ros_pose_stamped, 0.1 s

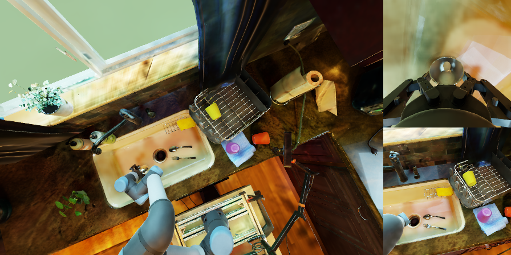R 464 338 -173, 8 -18 -98, 91 41 0, 83. Camera 462 -41 1032, 13 -5 -99, -40 -92 0
pose: {position: {x: 0.4643, y: 0.3379, z: -0.1725}, orientation: {x: 0.543, y: 0.834, z: -0.055, w: 0.081}}
gripper: {position: 0.0827}

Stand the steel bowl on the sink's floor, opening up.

pose: {position: {x: 0.4663, y: 0.3335, z: -0.1613}, orientation: {x: 0.543, y: 0.835, z: 0.046, w: -0.075}}
gripper: {position: 0.0431}
